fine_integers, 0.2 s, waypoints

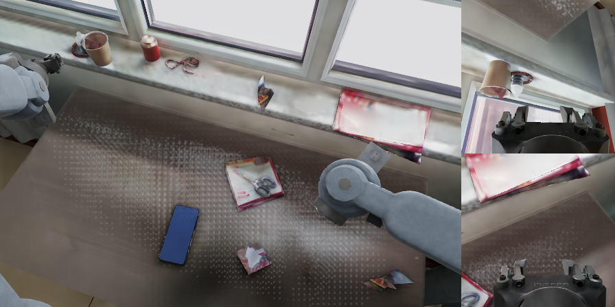R 513 -173 171, 45 -19 -87, -42 -91 -2, 56. L 558 630 314, 68 53 -51, -61 79 0, 50. Camera 123 1 916, 46 15 -87, 31 -95 0
51328,-17301,17147,28855,-6496,7589,5630,55793,62975,31396,-6911,20204,3947,5027

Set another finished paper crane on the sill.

47003,-21607,14364,28211,-8287,7014,5742,55796,62968,31385,-6908,20208,3949,4950
